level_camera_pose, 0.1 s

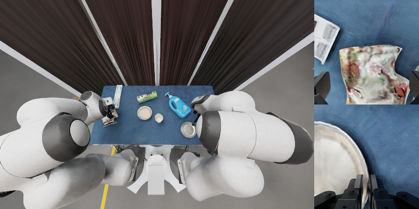R 317 872 168, -29 91 -30, 64 42 65, 8. L -418 824 262, 0 100 1, 45 0 -89, 85. Camera 898, -1 93 38, 100 1 0
R579718292471591470564542565008 L395706315500600501545500411085

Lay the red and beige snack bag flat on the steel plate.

R580718292472591470564541565000
